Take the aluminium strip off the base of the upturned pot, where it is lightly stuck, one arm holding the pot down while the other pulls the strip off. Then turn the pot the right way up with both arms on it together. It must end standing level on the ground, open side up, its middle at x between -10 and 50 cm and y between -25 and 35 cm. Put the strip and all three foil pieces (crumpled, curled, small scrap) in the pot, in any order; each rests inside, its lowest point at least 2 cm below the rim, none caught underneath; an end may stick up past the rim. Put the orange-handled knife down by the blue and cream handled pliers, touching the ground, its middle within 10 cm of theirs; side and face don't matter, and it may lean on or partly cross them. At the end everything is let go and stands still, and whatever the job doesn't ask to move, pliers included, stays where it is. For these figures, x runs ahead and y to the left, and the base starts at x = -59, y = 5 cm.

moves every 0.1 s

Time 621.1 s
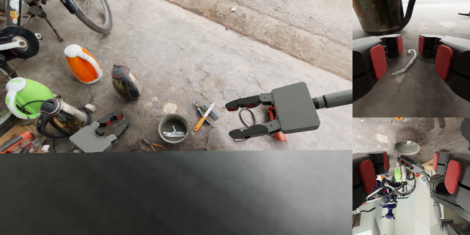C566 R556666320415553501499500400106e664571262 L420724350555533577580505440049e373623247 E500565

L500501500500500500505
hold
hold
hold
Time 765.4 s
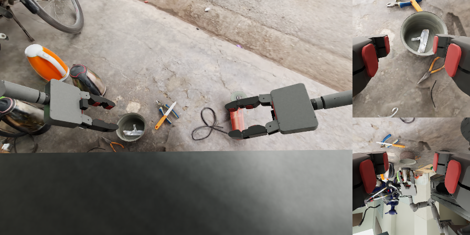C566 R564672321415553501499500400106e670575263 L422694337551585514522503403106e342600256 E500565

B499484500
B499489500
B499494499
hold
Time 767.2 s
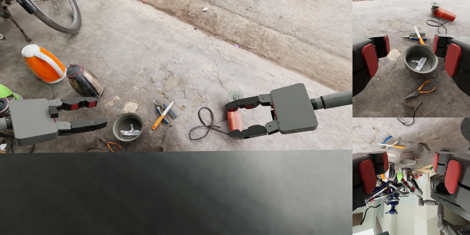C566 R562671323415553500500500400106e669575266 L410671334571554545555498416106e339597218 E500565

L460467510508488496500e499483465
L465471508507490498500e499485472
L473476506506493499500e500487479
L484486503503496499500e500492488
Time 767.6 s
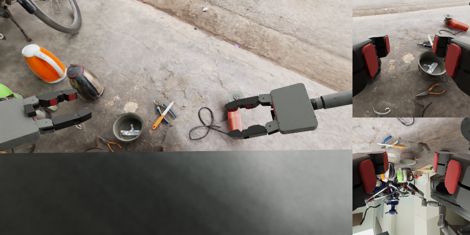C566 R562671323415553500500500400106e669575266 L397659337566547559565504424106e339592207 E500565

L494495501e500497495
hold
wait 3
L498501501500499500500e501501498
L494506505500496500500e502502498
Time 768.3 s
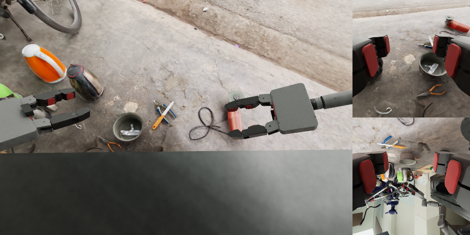C566 R562671323415553500500500400106e669575266 L396659338565546560566504425106e339592206 E500565

L488513511499493500500e504504497
L481519515499490500500e506507498
L475525518498488500500e508510497
L470531520498485499500e509512497
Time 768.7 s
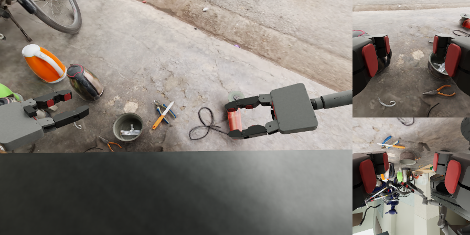C566 R562671323415553500500500400106e669575266 L387668344555548568577503436106e342594204 E500565

L466537520498483500500e511513495
L463541519498481500500e513514494
L460544515498480500500e515515494
L459545511498480501500e517516494
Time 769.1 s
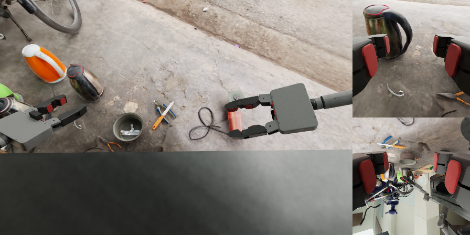C566 R562671323415553500500500400106e669575266 L371686350535550579591501459106e348600202 E500565

L460545507498479501500e519517494
L462544502499479501500e520518495
L466542498499480502500e521518495
L470538495500480502500e522518496
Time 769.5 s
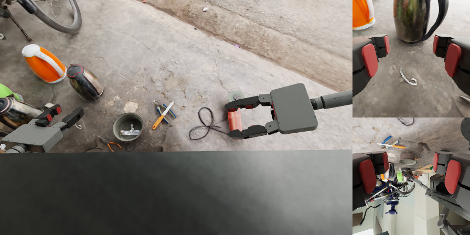C566 R562671323415553500500500400106e669575266 L356704351509552585599502489106e356608200 E500565

L474532492501481503500e524517497
L479527490502482502500e524517498
L485520490503483502500e528518497
L491514489503484502500e527516498
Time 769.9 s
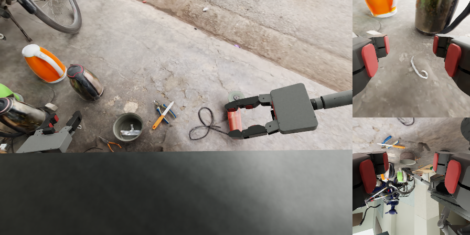C566 R562671323415553500500500400106e669575266 L348714346485549586599505515106e366614200 E500565

L495507489504486502500e525514499
L499501490505487502500e524512500
L502495491505488502500e523511501
L504491492505489502500e522510501
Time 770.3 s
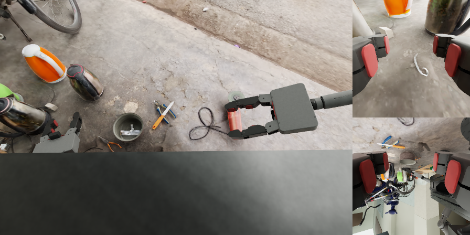C566 R562671323415553500500500400106e669575266 L347715342468543584594507533106e376619199 E500565

L505489493506490502500e521509502
L507487494506492501500e518508502
L506486495505493501500e515505501
L505489496504494501500e512504502
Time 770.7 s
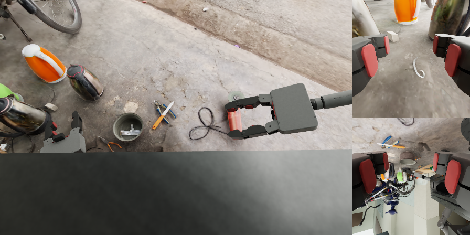C566 R562671323415553500500500400106e669575266 L350710339457536583590506544106e382622200 E500565

L505492497503496500500e509503502
L503494498502498500500e505501500
L501497499e502500500
hold
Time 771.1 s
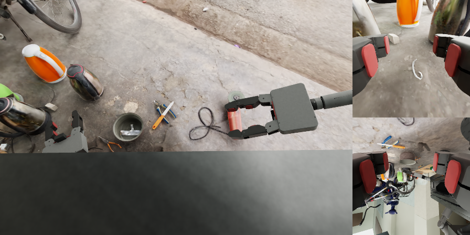C566 R562671323415553500500500400106e669575266 L351708339455534583588505546106e384623201 E500565

hold
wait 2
L500506502
L499512503
L499513504
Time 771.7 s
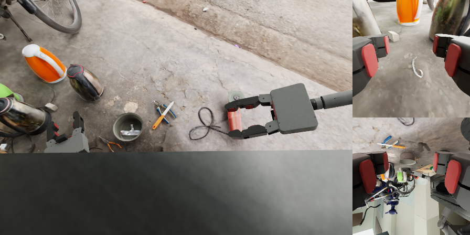C566 R562671323415553500500500400106e669575266 L351711339455534582588505546106e385624203 E500565

L500512504
L500511503500499500500
L500509503
L500508503
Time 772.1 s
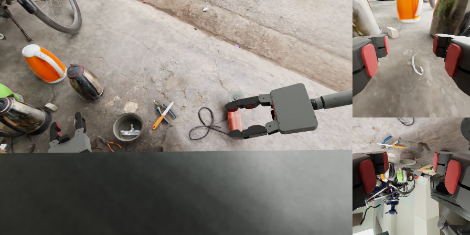C566 R562671323415553500500500400106e669575266 L351716340454534582588505547106e386626207 E500565

L500507503
L500507503
L500507502
L500506502
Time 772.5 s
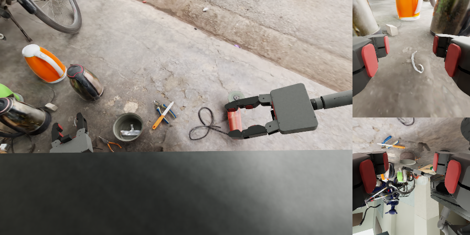C566 R562671323415553500500500400106e669575266 L350719341454535582588505547106e387627211 E500565

L500505502
L500504502
L500504502
L500504502
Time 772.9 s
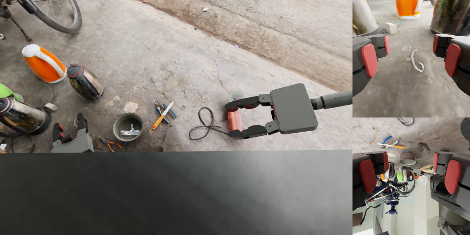C566 R562671323415553500500500400106e669575266 L350721342454535582588505547106e387628213 E500565

L500503501500499500500
L500503501
L500503501
L500503502
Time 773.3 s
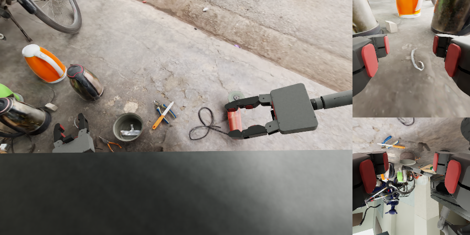C566 R562671323415553500500500400106e669575266 L350723342453535581588505548106e388628215 E500565

L500503501
L500502501
L500503501
L500503502
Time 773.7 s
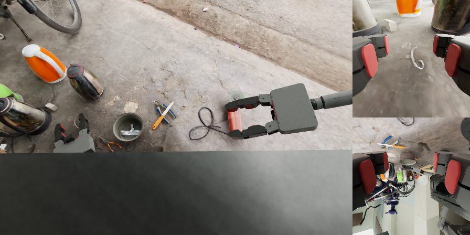C566 R562671323415553500500500400106e669575266 L350724342453535581588505548106e388629216 E500565

L500503502
L500503501
hold
hold
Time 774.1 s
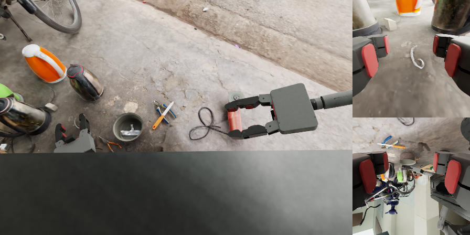C566 R562671323415553500500500400106e669575266 L350725342453535581588505548106e389629218 E500565

hold
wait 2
L500501501
L500501503
L499501504
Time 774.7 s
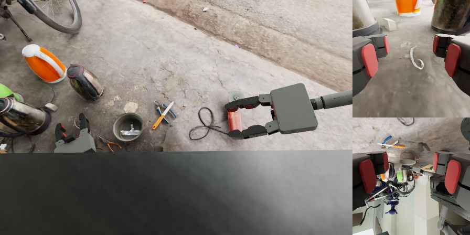C566 R562671323415553500500500400106e669575266 L350725343453534582588505548106e389629219 E500565

L498501503
L498502503
L499501502
L500501501
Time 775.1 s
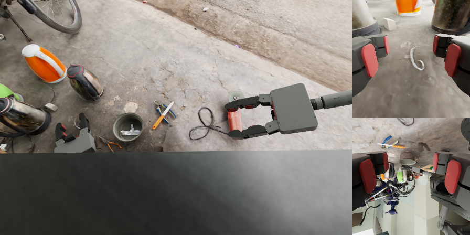C566 R562671323415553500500500400106e669575266 L350726344453534581588505548106e389629220 E500565

L500503500
L500503500
hold
L499501500
